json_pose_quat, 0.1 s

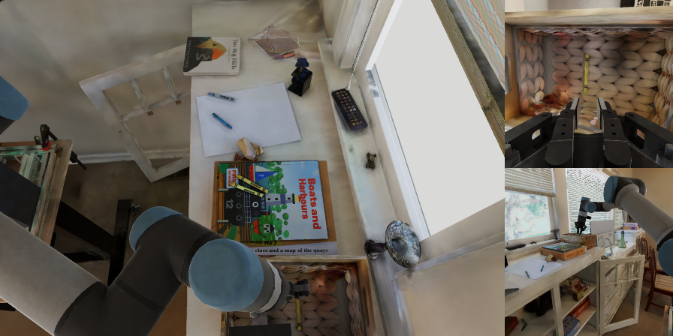R 848 -366 148, 29 -1 -96, -96 1 -29, 21. Camera 796 -423 800, 2 45 -89, 100 -6 -1
{"arm": {"position": [0.848, -0.366, 0.148], "rotation": [0.103, -0.695, 0.704, -0.107], "gripper": 0.021}}

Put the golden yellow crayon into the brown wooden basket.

{"arm": {"position": [0.825, -0.309, 0.172], "rotation": [0.085, -0.776, 0.619, -0.087]}}
